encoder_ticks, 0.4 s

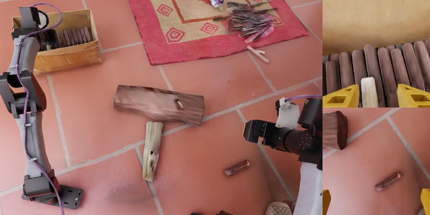R joints -9 76 94 -81 -5 -8, 276 -331 308, 47 1 -88, 1 -100 -1, 93. L joints 23 152 143 -37 0 0, 617 559 103, 64 27 -72, 39 -92 0, 36. Camera 1 1 865, 45 -2 -89, 18 -98 11
1944,2909,3119,1127,1991,1954,93,2305,3772,3670,1629,2050,2047,36

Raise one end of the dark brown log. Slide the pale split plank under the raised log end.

2126,2808,2958,1227,2087,2115,93,2302,3729,3653,1605,2050,2045,36
